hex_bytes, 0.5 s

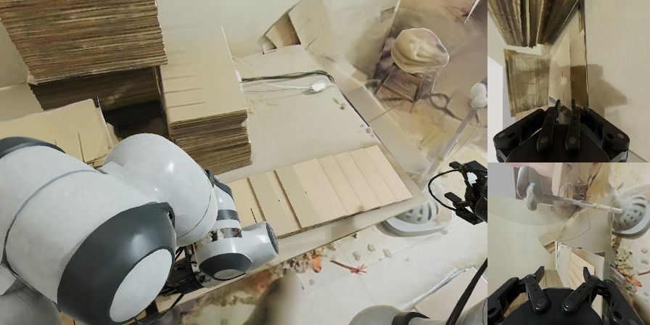R 517 798 538, -32 40 86, 13 92 -38, 89. L -237 884 276, -84 51 -16, 49 85 18, 29. Camera 929, 0 80 59, 100 0 0

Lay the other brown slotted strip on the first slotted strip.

80080080080080080000686B6184CD8107F87FB333
